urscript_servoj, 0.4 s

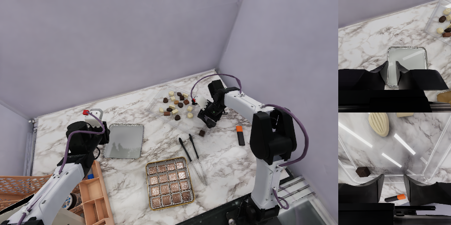R joints -6 125 94 -48 -10 -46, 430 -351 17, 19 16 -97, 64 -77 0, 61. L joints -14 113 72 9 6 4, 516 169 97, 80 -29 -53, -35 -94 0, 26. Camera 125 -10 756, 50 -17 -85, -34 -94 -1
servoj([-0.1093, 2.1861, 1.6335, -0.8443, -0.1747, -0.8075]) # right
rq_move(77) # right
servoj([-0.2457, 1.9730, 1.2561, 0.1650, 0.1018, 0.0614]) # left
rq_move(178) # left

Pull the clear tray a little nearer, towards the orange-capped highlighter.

servoj([-0.1362, 2.1459, 1.5622, -0.8379, -0.1559, -0.8288]) # right
rq_move(177) # left
